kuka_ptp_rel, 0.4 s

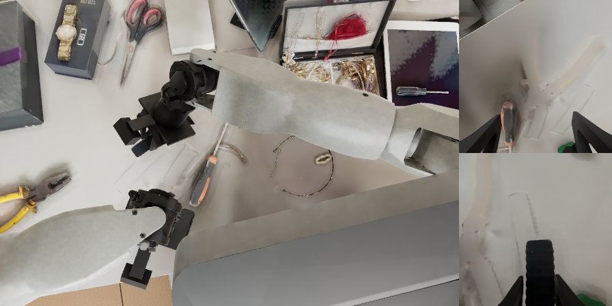R joints -31 -20 65 93 11 -32 65, 403 162 64, -21 54 -82, 94 34 -2, 26. L joints 45 62 -92 -139 -54 -39 84, 237 172 128, 5 10 -99, 52 85 11, 63. Camera 161 60 992, 19 -5 -98, -23 -97 0

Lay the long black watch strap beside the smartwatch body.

R: PTP_REL {A1 0.05, A2 6.05, A3 -1.82, A4 -5.74, A5 0.05, A6 -4.41, A7 -4.33}
R: GRIP(0.0)
L: GRIP(64.4)
